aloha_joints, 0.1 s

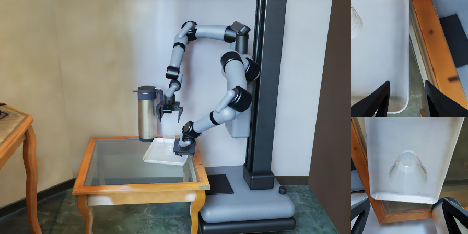R joints -96 22 -104 -103 75 51 -12, 328 -43 189, 0 -1 -100, 98 -19 0, 89. L joints -31 67 -70 -115 0 2 -43, 259 92 54, -17 -58 -80, -96 27 0, 41. Camera 493 1797 880, -10 -93 -34, -99 11 0
[-0.535, 1.174, -1.227, -2.015, 0.003, 0.030, -0.750, 0.46, -1.683, 0.388, -1.823, -1.790, 1.301, 0.888, -0.216, 0.99]

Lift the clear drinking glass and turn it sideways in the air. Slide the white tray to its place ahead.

[-0.537, 1.172, -1.227, -2.016, 0.003, 0.031, -0.752, 0.46, -1.656, 0.375, -1.831, -1.774, 1.291, 0.875, -0.202, 0.99]
